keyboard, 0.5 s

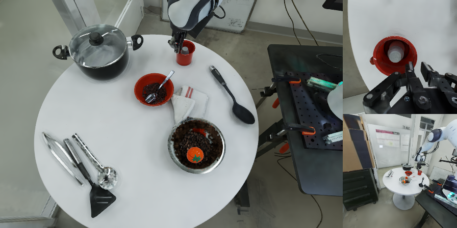R 31 613 626, -1 100 1, -53 0 -85, 17. Camera 718, 0 89 45, 100 0 0

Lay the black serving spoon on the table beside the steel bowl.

> d93 f1 s50 k3 e19 l2 z23
